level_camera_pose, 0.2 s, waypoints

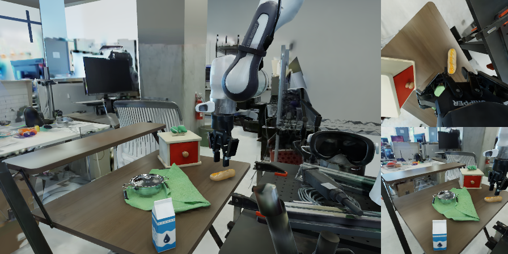R 106 292 804, 0 100 0, 48 0 -87, 49. Camera 356, 0 21 98, 100 0 0
R526573451500600500548500413049

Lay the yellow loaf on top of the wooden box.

R528574452500600500550500413050
